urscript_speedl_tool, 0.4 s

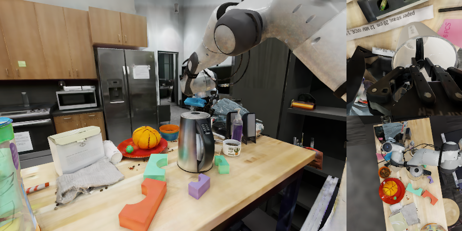R 200 275 916, 19 97 16, -63 0 78, 23. Camera 370, -1 25 97, 100 2 0

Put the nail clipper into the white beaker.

speedl(in_tool([0.000, 0.000, 0.000, 0.00, 0.00, 0.00]), a=5)
rq_move(244)
